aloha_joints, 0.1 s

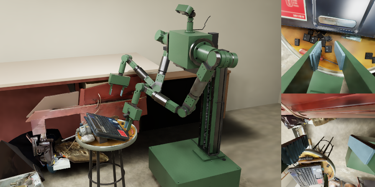R joints 115 -106 -57 -119 -20 117 47, 394 -398 128, 28 1 -96, -96 -3 -28, 86. L joints -99 -115 148 -80 24 99 -68, 426 -5 28, 33 7 -94, 22 -98 0, 28. Camera 938 1681 909, -32 -88 -34, -94 34 0
[-1.721, -2.006, 2.588, -1.403, 0.426, 1.730, -1.188, 0.32, 2.001, -1.845, -0.990, -2.085, -0.344, 2.038, 0.814, 1.00]

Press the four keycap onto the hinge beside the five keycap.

[-1.722, -2.006, 2.589, -1.403, 0.426, 1.730, -1.188, 0.30, 2.001, -1.845, -0.990, -2.085, -0.344, 2.038, 0.814, 1.00]
